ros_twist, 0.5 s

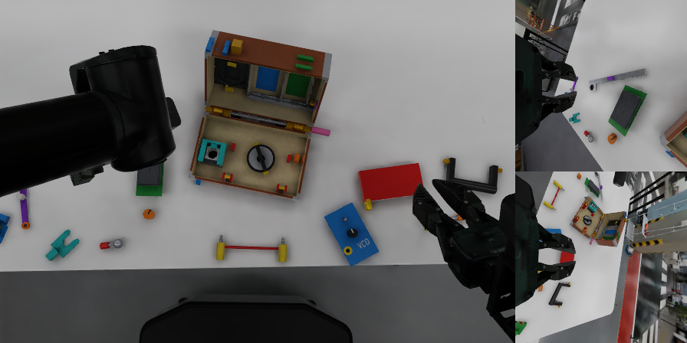R 397 -267 194, 68 19 -71, 26 -97 -1, 20. L 443 316 83, -9 52 -85, -91 -38 -14, 28. Camera 303 -1 843, 17 -1 -98, 2 -100 2

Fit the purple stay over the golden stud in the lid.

right_twist: {linear: {x: 0.000, y: 0.000, z: 0.000}, angular: {x: 0.00, y: 0.00, z: 0.00}}
right_gripper: {position: 0.021}
left_twist: {linear: {x: -0.050, y: 0.089, z: -0.039}, angular: {x: 0.23, y: 0.22, z: -0.27}}
left_gripper: {position: 0.028}
